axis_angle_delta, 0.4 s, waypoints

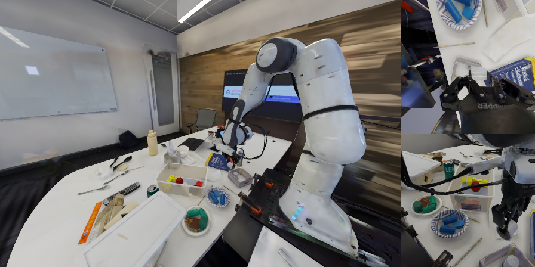R 395 -156 146, -8 -7 -99, 98 -17 -6, 47. Camera 81 547 649, 63 -70 -34, -74 -68 3

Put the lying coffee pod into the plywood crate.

position: -6.4 -6.5 -3.3; rotation: 0.20 -0.32 -0.93 13.2; gripper: 0.7
